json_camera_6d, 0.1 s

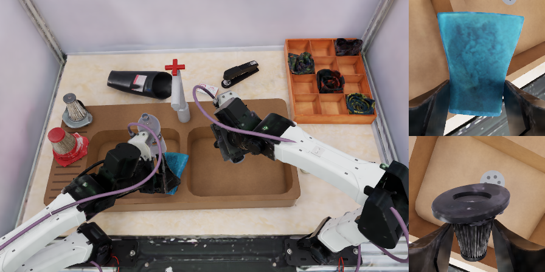R 75 29 898, -23 -4 97, 90 -38 19, 46. L -100 117 902, 58 -17 80, 81 -2 -59, 61. Camera 964, -5 -49 -87
{"right": {"position": [0.075, 0.029, 0.898], "rotation": [-0.366, -0.923, -0.122, 0.903, -0.384, 0.195], "gripper": 0.046}, "left": {"position": [-0.100, 0.117, 0.902], "rotation": [-0.112, -0.985, -0.128, 0.807, -0.015, -0.590], "gripper": 0.061}}

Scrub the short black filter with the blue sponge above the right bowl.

{"right": {"position": [0.072, 0.021, 0.884], "rotation": [-0.233, -0.969, -0.080, 0.966, -0.240, 0.096], "gripper": 0.001}, "left": {"position": [-0.062, 0.106, 0.894], "rotation": [-0.208, -0.965, -0.158, 0.723, -0.043, -0.690], "gripper": 0.019}}
